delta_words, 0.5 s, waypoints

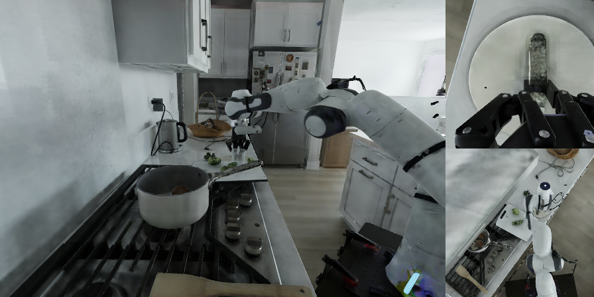R 88 384 1087, 1 100 -1, -92 1 -39, 24. Camera 421, 1 30 95, 100 -2 0

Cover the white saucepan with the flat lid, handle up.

R left 3 down 5 away 3 tipaway 0 close 24
